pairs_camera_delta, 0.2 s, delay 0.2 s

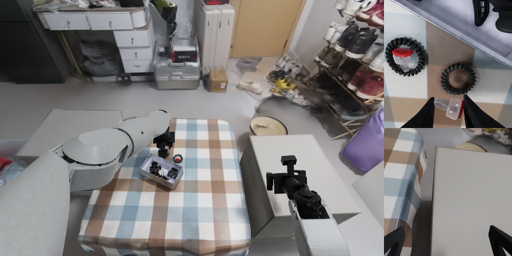R 347 180 748, 8 -19 98, 99 -10 -10, 89. L -134 104 980, 1 67 74, -100 5 -3, 31. Base. Camera 853, 2 -68 -73

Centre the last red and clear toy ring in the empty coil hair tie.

R: position x=+0 y=+0 z=+0 grip=-1 | L: position x=-4 y=+0 z=+0 rotation rx=-0.2 ry=-0.5 rz=+0.4 grip=-31 | base forward=+0 left=+0 turn_left=+0.0
